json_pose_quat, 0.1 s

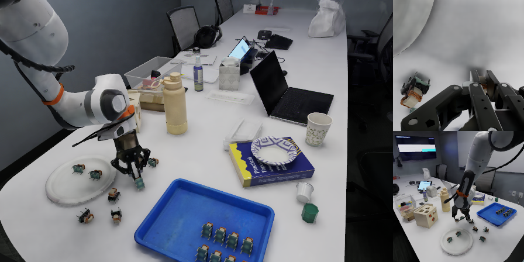R 520 63 26, -20 -25 -95, 78 -62 0, 15. Camera 20 -385 641, 76 34 -56, 38 -92 -4
{"arm": {"position": [0.520, 0.063, 0.026], "rotation": [0.069, 0.889, 0.429, -0.146], "gripper": 0.015}}

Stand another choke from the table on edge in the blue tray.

{"arm": {"position": [0.509, 0.061, 0.072], "rotation": [0.069, 0.885, 0.433, -0.158], "gripper": 0.000}}
